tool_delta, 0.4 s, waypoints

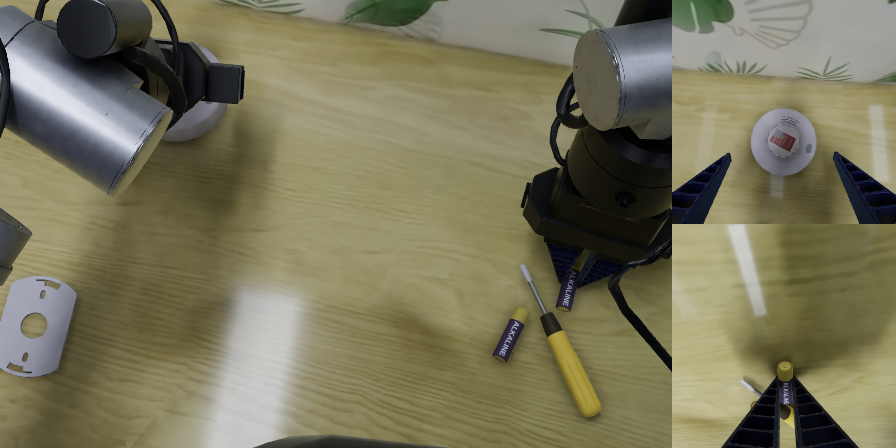R 211 871 262, -5 99 -14, 95 0 -31, 13. L -155 792 428, 6 82 57, 99 0 -10, 103. Camera 885, 0 94 34, 100 0 0

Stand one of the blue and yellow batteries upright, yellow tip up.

R494501454500500500487 L500500500500500500501
